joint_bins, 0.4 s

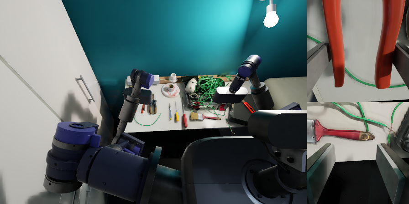R joints 141 -79 -111 -92 35 133 47, 417 -192 124, 0 0 -100, 0 -100 0, 40. L joints 55 98 -82 -93 0 128 -22, 456 304 59, 0 0 -100, -8 -100 0, 60. Camera -99 214 943, 56 0 -83, 0 -100 0

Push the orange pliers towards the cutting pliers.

128 128 128 128 128 128 128 110 136 128 129 128 129 121 128 55
